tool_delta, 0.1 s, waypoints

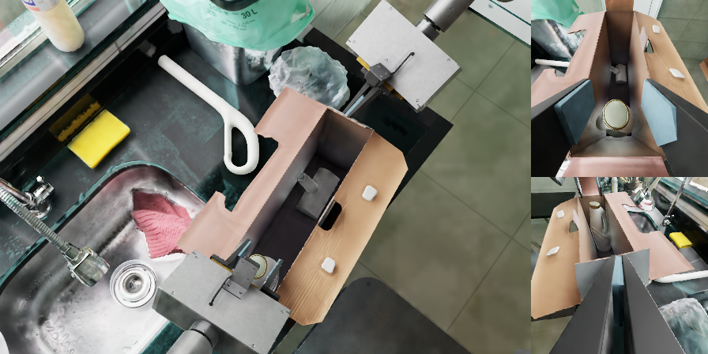R 140 696 356, -62 57 -53, -66 -1 75, 0. L -10 706 117, 41 61 67, 85 0 -53, 47. Camera 940, 0 94 33, 100 0 0

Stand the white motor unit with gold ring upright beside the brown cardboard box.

R504498507500498499500 L494499506500499499501
